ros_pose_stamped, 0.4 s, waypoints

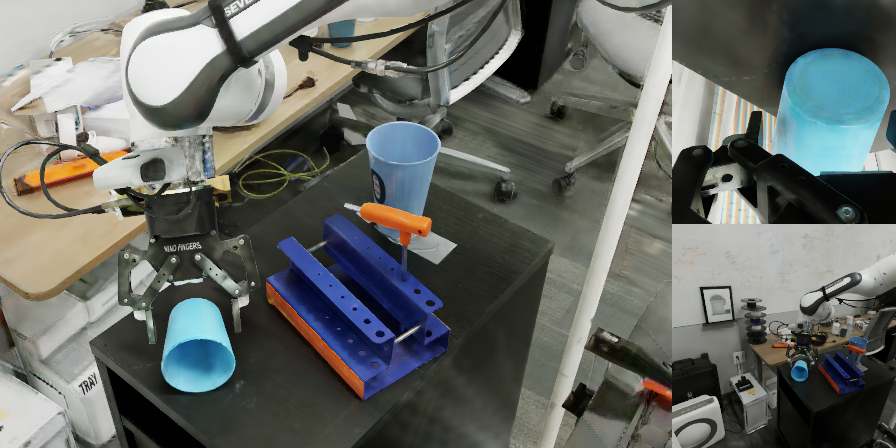R 582 166 36, -44 40 -81, -68 -74 0, 88. Camera 87 566 735, 46 -60 -65, -80 -60 0
pose: {position: {x: 0.5825, y: 0.1663, z: 0.0361}, orientation: {x: -0.885, y: 0.344, z: 0.291, w: 0.113}}
gripper: {position: 0.0878}

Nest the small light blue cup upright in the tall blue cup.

pose: {position: {x: 0.5873, y: 0.1630, z: 0.0828}, orientation: {x: -0.905, y: 0.353, z: 0.220, w: 0.084}}
gripper: {position: 0.0879}
